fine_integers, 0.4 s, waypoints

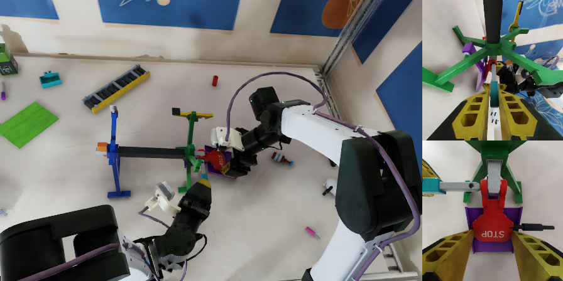R 345 -140 49, -1 58 -81, 100 4 2, 59. L 262 -80 82, 90 -42 -7, 0 -17 98, 12. Camera -1 -2 699, 53 -14 -84, -8 -99 12
34503,-14007,4932,-18290,-19071,-6038,5916,26198,-7957,8210,15356,8159,9766,1164

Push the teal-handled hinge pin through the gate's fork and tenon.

34469,-14005,4943,-18286,-19097,-6033,4778,27354,-7733,8159,15316,8132,9746,74
